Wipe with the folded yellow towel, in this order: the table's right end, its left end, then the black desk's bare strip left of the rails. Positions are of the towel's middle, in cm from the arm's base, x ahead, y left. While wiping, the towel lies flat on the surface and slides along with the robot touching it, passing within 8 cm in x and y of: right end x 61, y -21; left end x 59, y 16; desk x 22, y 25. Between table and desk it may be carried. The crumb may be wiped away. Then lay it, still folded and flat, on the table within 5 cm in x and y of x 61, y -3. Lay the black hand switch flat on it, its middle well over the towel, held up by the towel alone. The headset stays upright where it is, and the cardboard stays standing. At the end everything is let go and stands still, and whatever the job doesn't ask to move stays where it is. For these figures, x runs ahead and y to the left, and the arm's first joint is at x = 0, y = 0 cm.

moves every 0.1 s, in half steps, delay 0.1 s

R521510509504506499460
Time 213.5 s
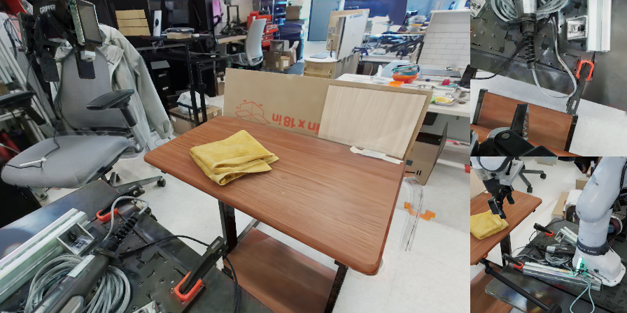C532 R426527346496595470407508537088e395418261

R541518519506512497460
R566530530509520495460
R585538535511524494460
R588540537511526494469
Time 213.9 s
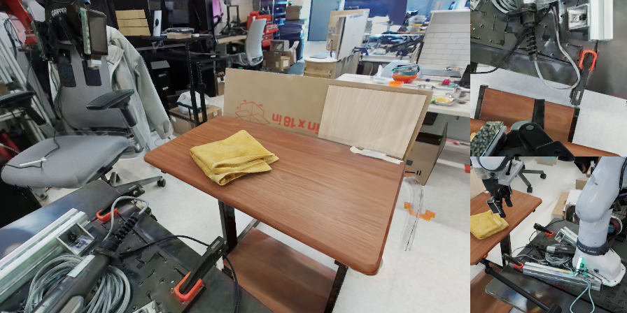C532 R431529349496596473409507542060e396417262

R590540539511526492479
R590538541511526492489
R588536543511526492500
R591536544511526492500
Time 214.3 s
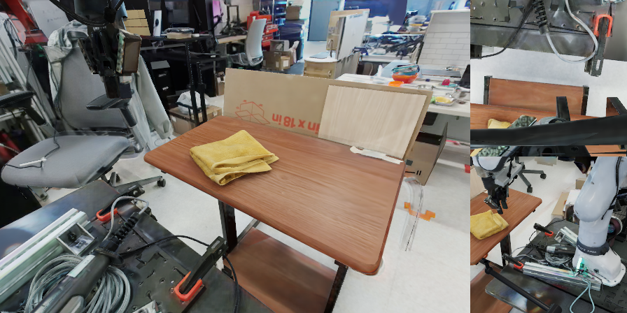C532 R443535353495598480415506553034e400417268

R595536544511526492500
R593536544511526492500
R593538544511526492500
R595538544511528492500
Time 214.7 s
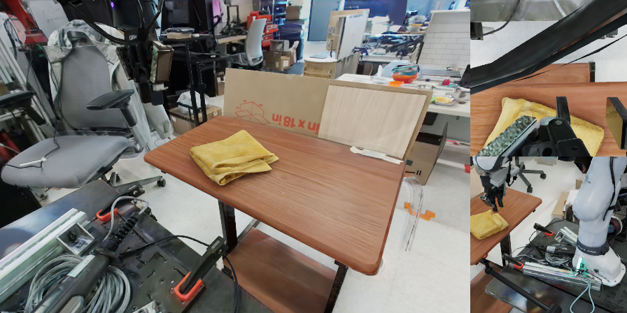C532 R455540359495599487423504563034e407417275

R592538542509526493500
R588536541509526493500
R582532538509522493500
R571528535507520495500
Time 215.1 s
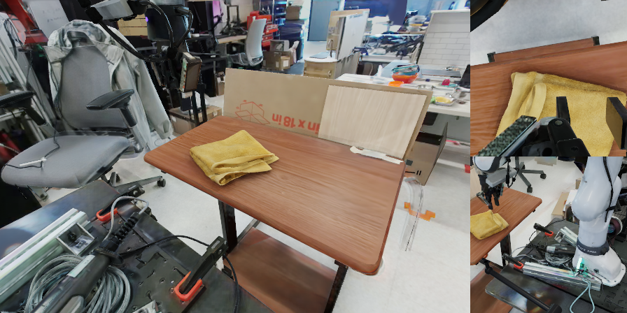C532 R466545364497600494431502572034e413419281

R561524530505516495500
R550518524505514495500
R543514521503512496500
R537510517503510496500
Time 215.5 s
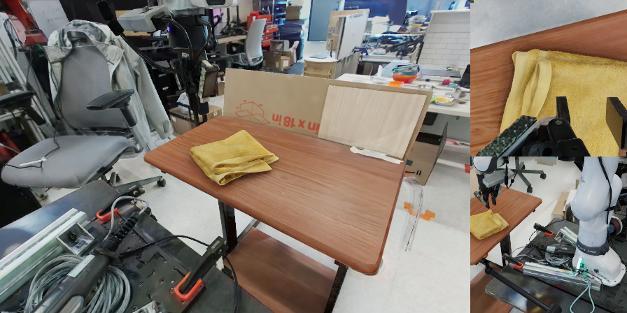C532 R474549368498600497437501578034e418420286

R534508514503508496500
R532508512503508496500
R532508510501508496500
R532510510501508496500
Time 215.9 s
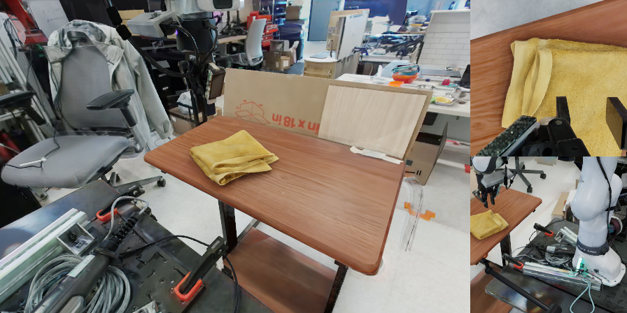C532 R477550370498600499439500579034e420421287

R530508510501508496500
R523506509501506496500
R519504506
R517502504
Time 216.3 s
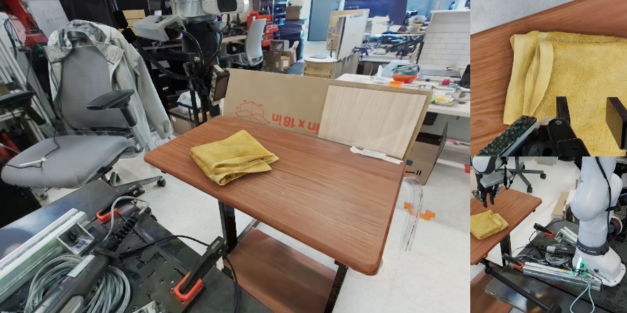C532 R479551371499600500441499581034e422422288

R514500502
R514500502
R512500500
R508502501
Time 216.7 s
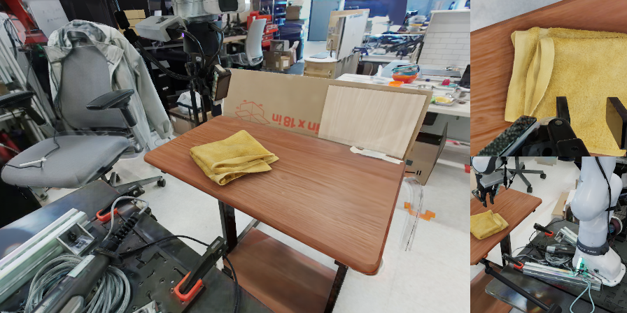C532 R480551371500600500442500581034e422422289

R504502499
hold
hold
hold
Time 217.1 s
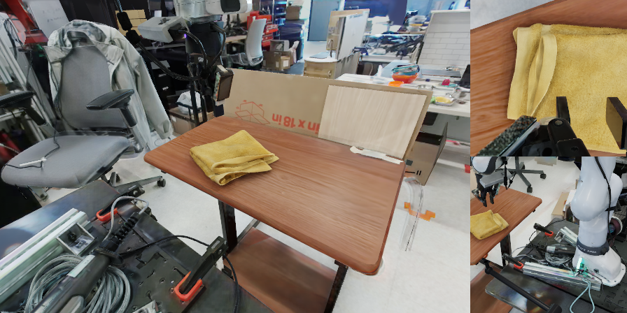C532 R481551371500600500442500582034e423422289

hold
R506518483498500498500
R514536466494500497500
R521556449491500495500
R524570436491500493500
R523576432491500493500
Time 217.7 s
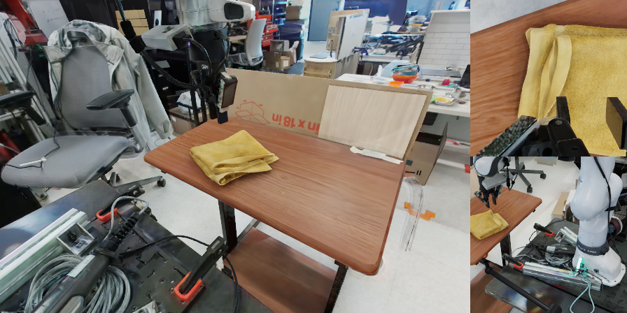C532 R484557366503600496442505581034e425423290

R519578433491500493500
R516576437489500493500
R511564448491500495500
R505560465
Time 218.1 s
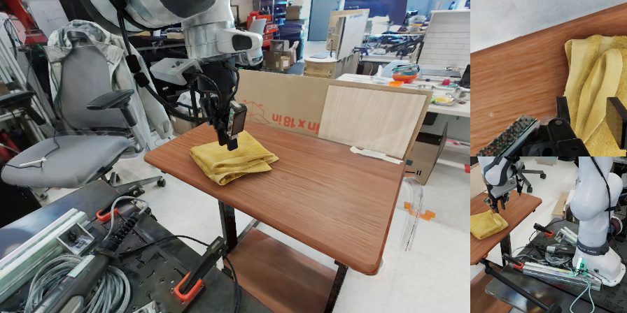C532 R488567358506599491442511581034e428425293

R501552478
R500548486
R498536488
R497530490
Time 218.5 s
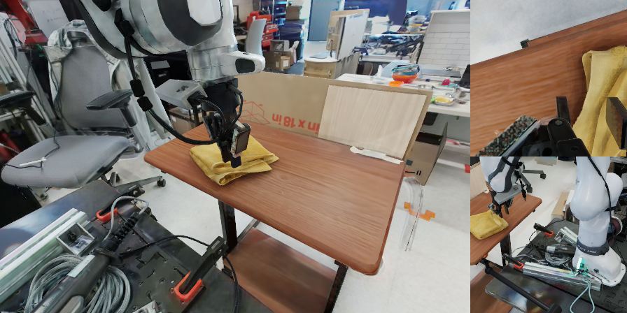C532 R489576355507599490442512581034e432428296

R497524492
R497522494
R497518494
R497518494
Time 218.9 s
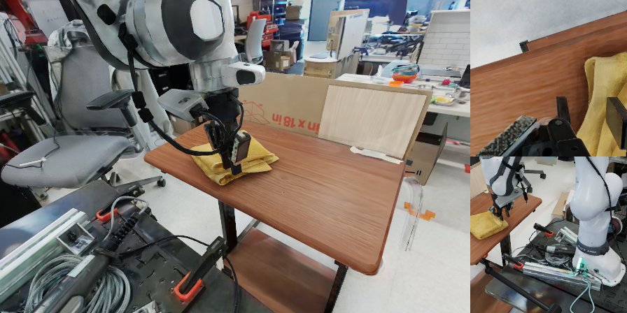C532 R489579354507599490442512581034e434429298

R497518496
R497520496
R497516496
R499510496
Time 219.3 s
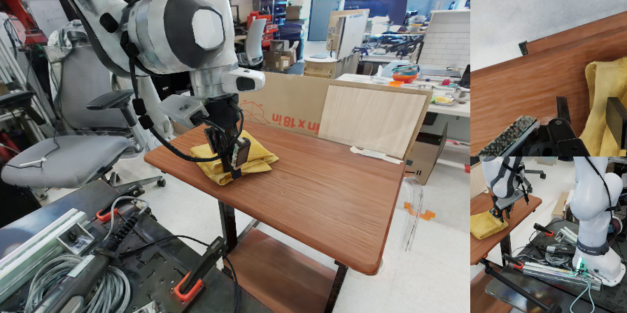C532 R488581354507599490442512581034e435430299

R499508496
R497506496500500500466
R497506496500500500466
R497506496500500500469
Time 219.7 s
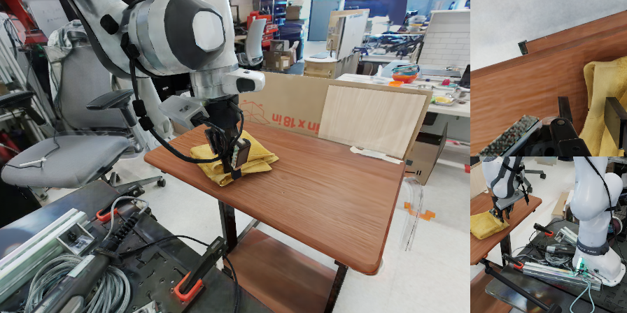C532 R489581354507599490442512581026e436431299

R497506494498500500479
R497506494498500500489
R496504497498500500492
R496502499500500500492
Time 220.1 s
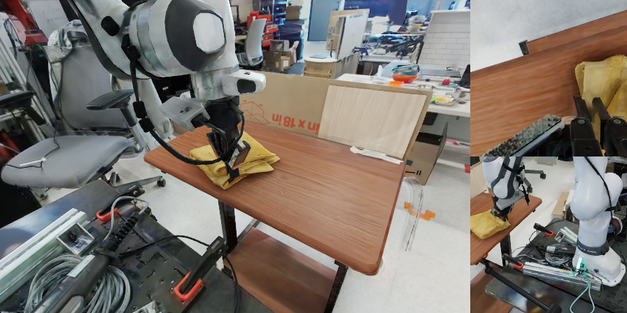C532 R489582354507599490443512581009e436431299

R496502499500500500492
R496502499
R496502499
R496502499
R496500499
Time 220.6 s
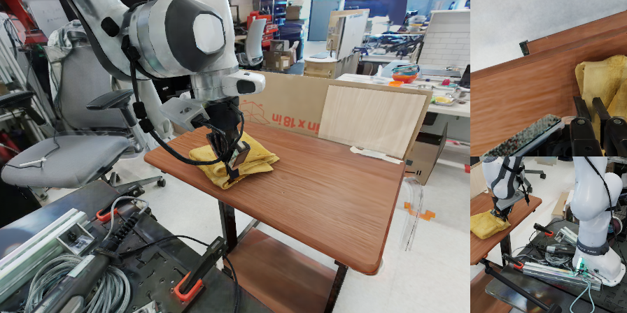C532 R489582354507599490443512581009e436431300

hold
hold
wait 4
R524498487
R551498473
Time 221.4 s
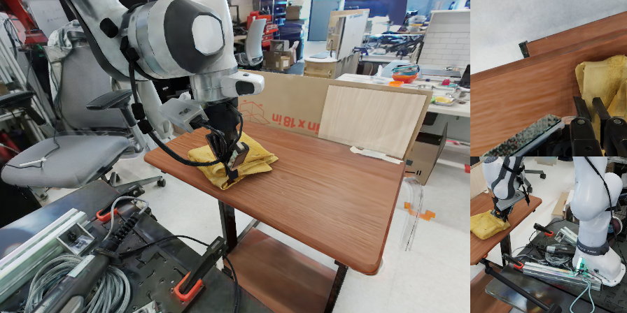C532 R488582354507599490443512581009e436431299

R575496460
R596496451
R608498447
R588498464
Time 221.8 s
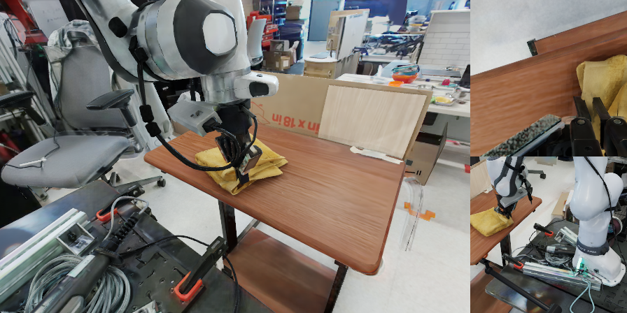C532 R496582348508599489444513581009e438431298

R585498473
R586498477
R593498472
R581498475
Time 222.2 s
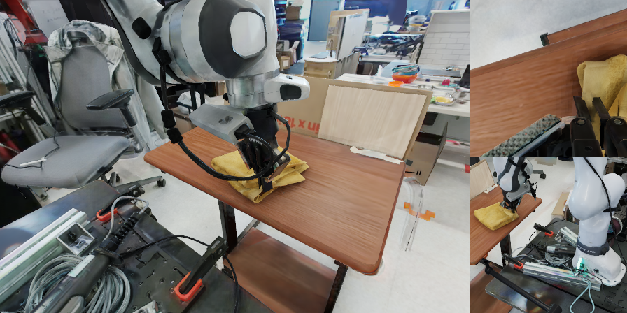C532 R507582342508599489443513581009e442432296

R585498471
R589498468
R596498465
R581498471
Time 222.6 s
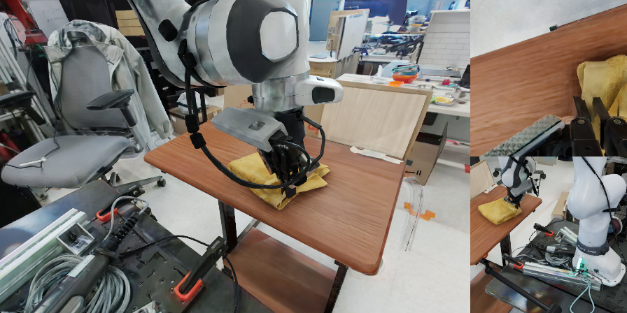C532 R517582336509599490443513581009e446434295

R583498469
R584498467
R577496472499498506492
R562496480499502506491
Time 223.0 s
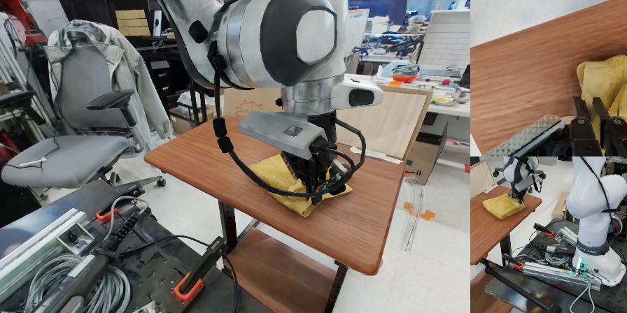C532 R528582331509599490443514581009e450437293

R543498492501504506492
R503496520501510506491
R469496542501516506492
R460494546501516504492
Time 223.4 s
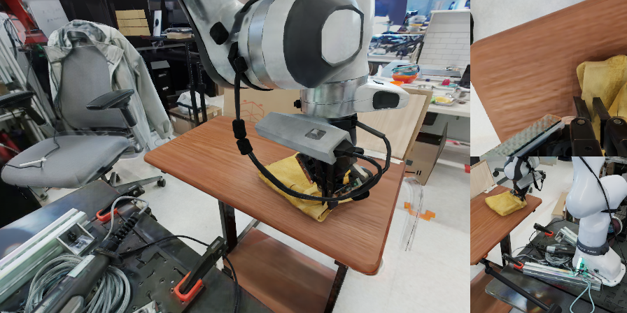C532 R532582330509599490446513583009e452438294

R441494556501520504492
R427494556501522506492
R414494554499526506492
R425494540499520506492
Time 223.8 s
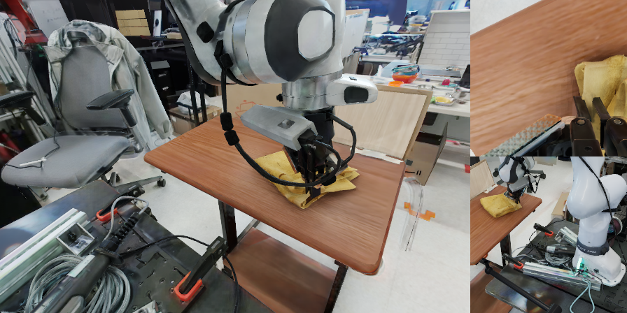C532 R526582338509599490453513587009e450438296

R422494539499522506492
R418494539499524506491
R413494544499526506491
R426494534499522506492
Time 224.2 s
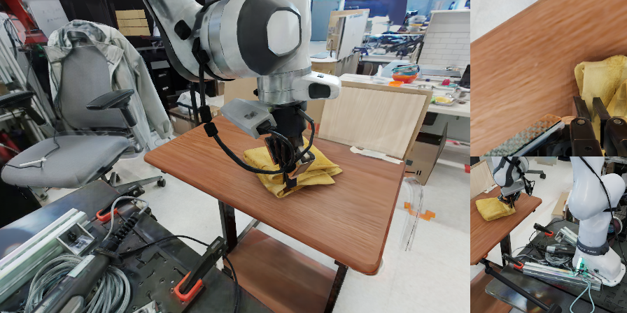C532 R517582345508599489462513592009e446437299

R422494539499522506492
R420494539499524506492
R413494544499526506491
R426494536499520506491
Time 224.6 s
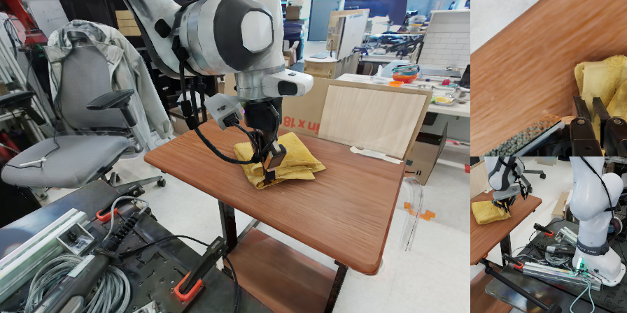C532 R507582352507599489471512595009e442436302

R422494539499522506491
R421494541499524506492
R413492546497526506492
R426492536497520506492
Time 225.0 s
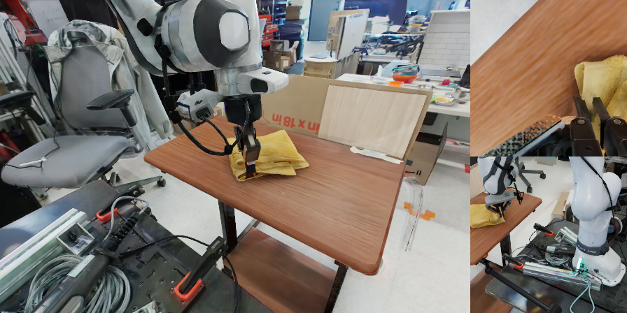C532 R496582360505599489482512598009e438435305

R423492541499520506492
R421492543499524506492
R414492548499526506492
R426492538499520506492
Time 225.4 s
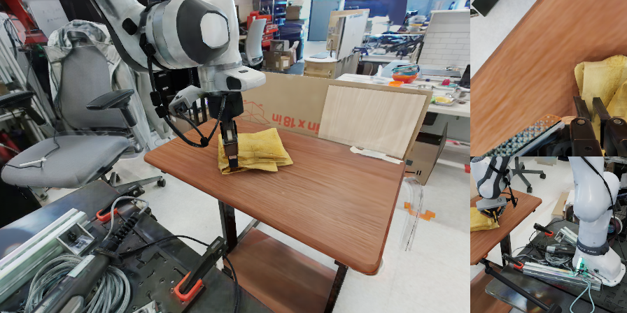C532 R488582366504599489491512599009e435435307

R423492542499520508491
R419492545499524508492
R414492552497526508492
R427492544497520506491
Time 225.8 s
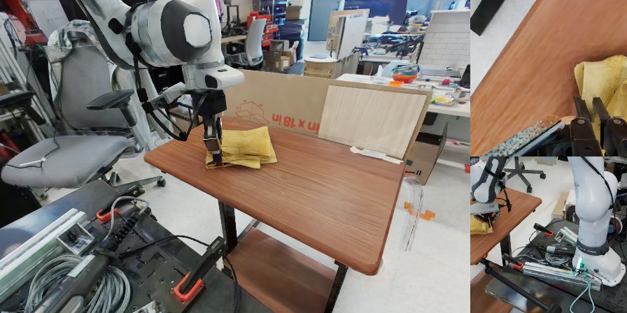C532 R477582373503599489502511599009e431434310

R426492548497520506491
R424492552499522506492
R421492561499526506492
R436492553499520506492
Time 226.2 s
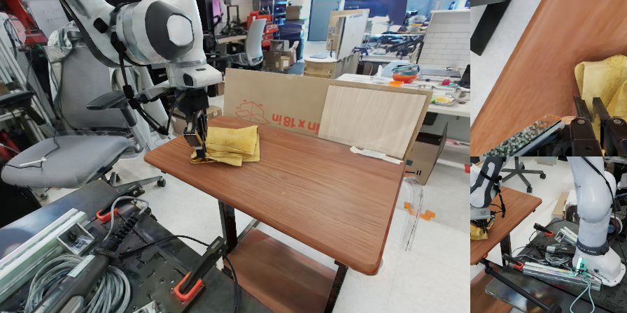C532 R466582379501599489512511599009e427435312

R435492557497522506491
R435492559497522506492
R428492566497526506491
R441494556499520506492
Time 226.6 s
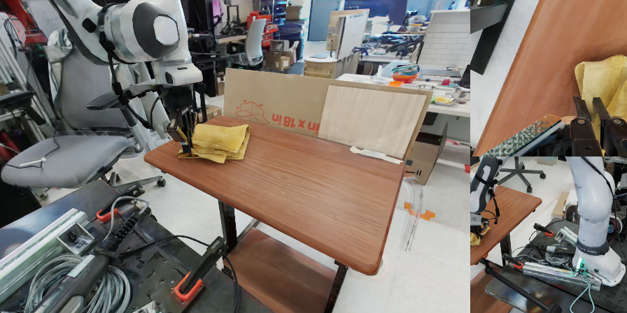C532 R456582386500599489522511597009e424435315

R434482549499520506492
R427470540499520508492
R433466531497516508492
R417436515500514512491
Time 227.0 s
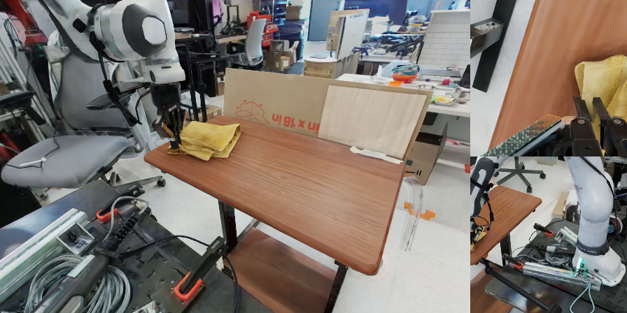C532 R448582391499599489529511595009e421436316

R405406498500514514492
R386384481502514516491
R372372466502514516492
R401398465502510514491
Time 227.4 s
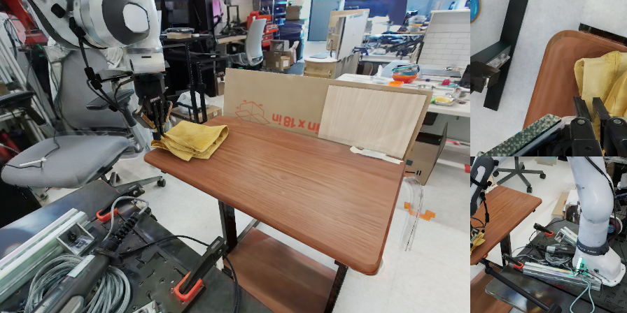C532 R436574393494599490534512593009e417432312

R408424460502508512491
R414446459500508512491
R408460458500510512491
R423466468500508512491
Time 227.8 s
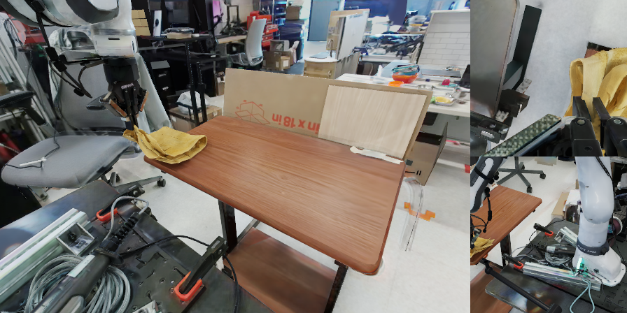C532 R422565389489599491537512592009e413426303

R419472468501508510491
R417478467504508512491
R408484464504510512492
R426484472505508509492
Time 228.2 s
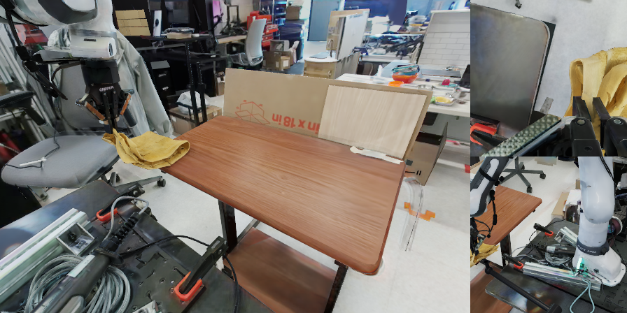C532 R411565384485598491540515590009e410424300

R429494467503506506492
R432504463502504502491
R427512455500504502492
R439508466
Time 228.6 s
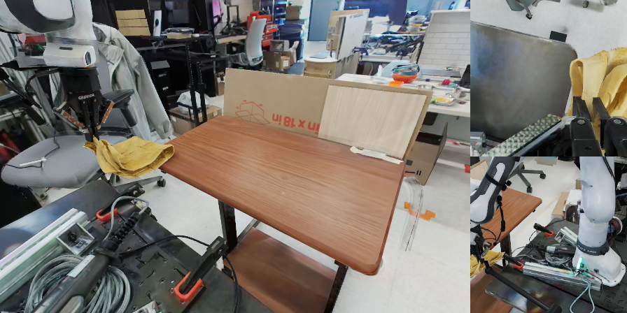C532 R401567378484598490541516590009e407423298

R441512463500502502491
R442518461498502500492
R440526456
R449520466498502500492
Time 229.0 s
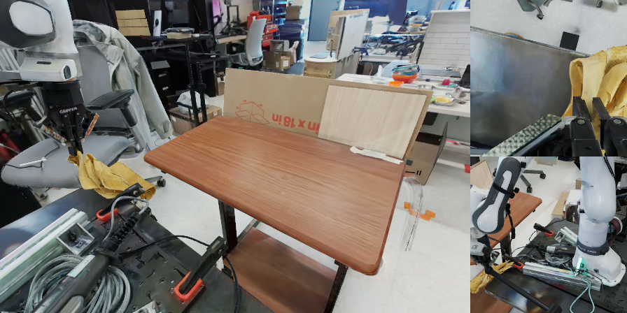C532 R393572370485598488542518589009e405423298

R447526465
R443530463496502501492
R436538460
R445530469
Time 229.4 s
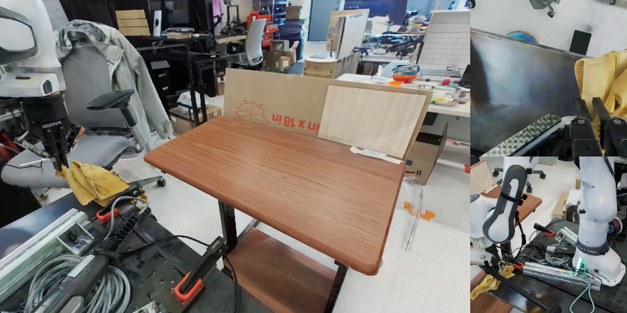C532 R387578363486598485542519589009e403423299

R443532467496502501492
R441534463
R434538458494502501492
R445528469
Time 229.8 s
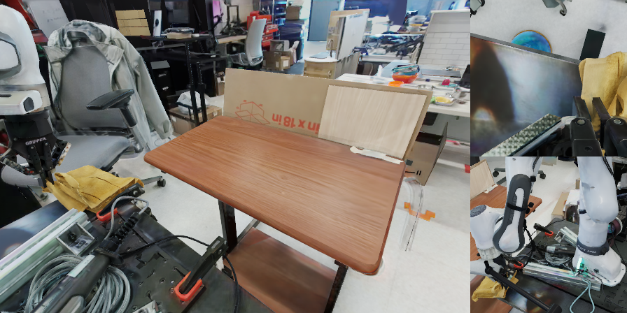C532 R379584356488598483542521588009e401425302

R441522463496502501492
R438516460496504503492
R442510461
R440504458496502503492
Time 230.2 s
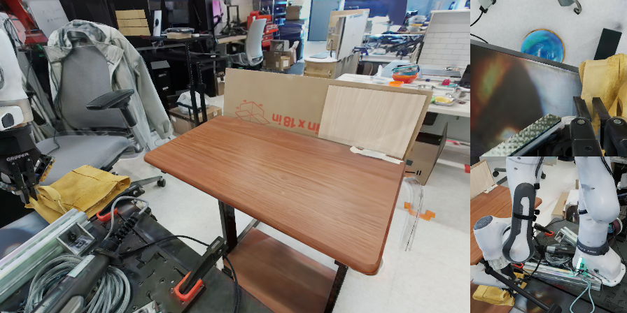C532 R371589347489597479542524588009e398426305

R444498461
R449496464496502503492
R454494470
R466492484
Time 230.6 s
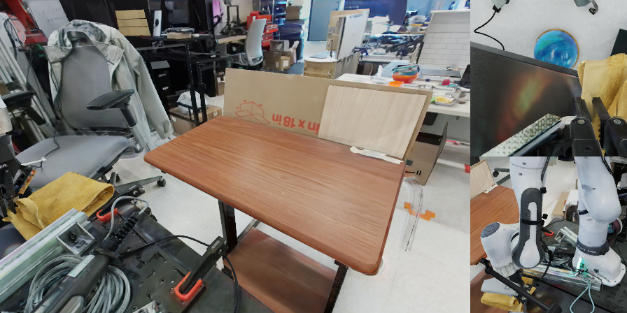C532 R366590340489597476541526587009e396426305

R470492490
R473490494500504502492
R473490494
R471490494
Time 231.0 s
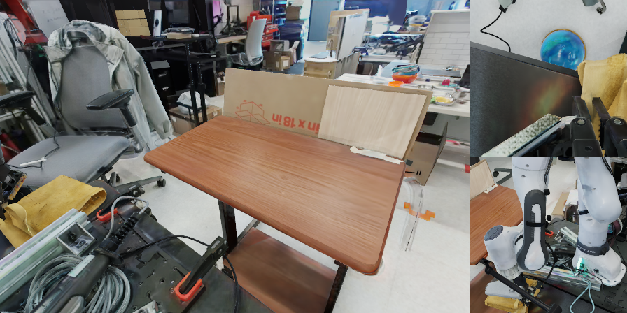C532 R363590337489596475542527587009e395426304

R471490492
R473490494
R473490494501502504492
R477488497
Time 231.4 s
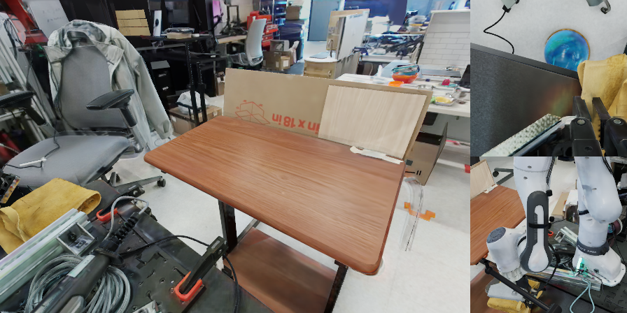C532 R360590334490596475542527587009e394426304

R480488503
R483488506
R485488508
R485488508
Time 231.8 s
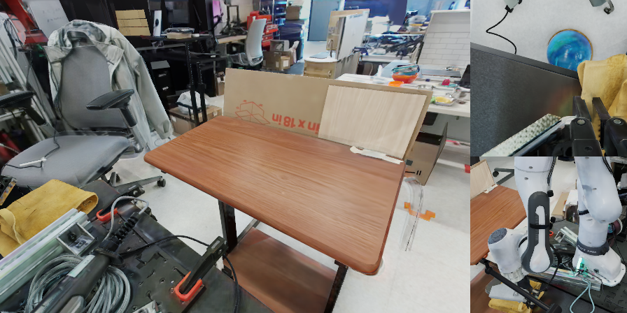C532 R360590334489596474542528586009e394426304

R485488508
R487488510
R491490509
R497492508
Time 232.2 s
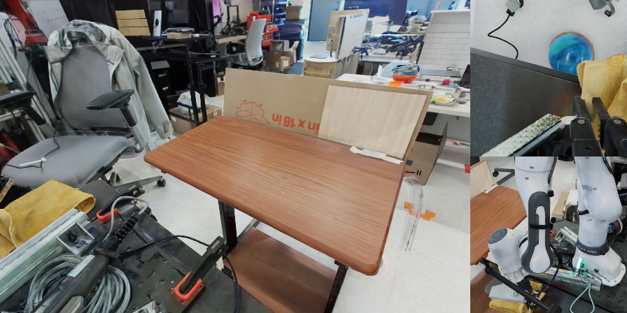C532 R358590334488596475543528586009e393426303

R501494506
R503498504
hold
hold
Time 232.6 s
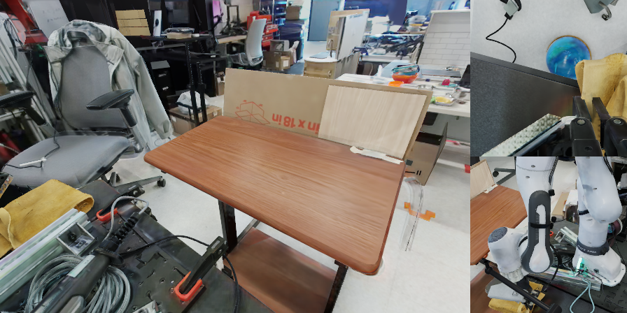C532 R358589335488596476543527586009e393425302

hold
hold
hold
hold
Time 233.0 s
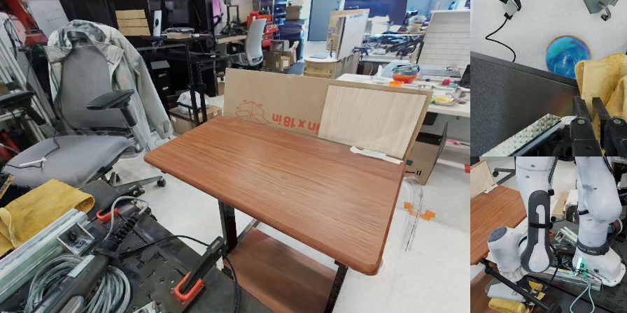C532 R358589335488596476542527586009e394425302

hold
hold
hold
hold
hold
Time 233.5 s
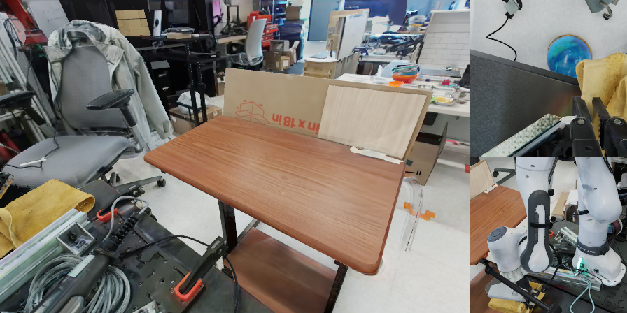C532 R358589335488596475542527586009e394425302

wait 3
R513478506505500507492
R528454514512500515492
R552416523522500525492
R576384528530498530492
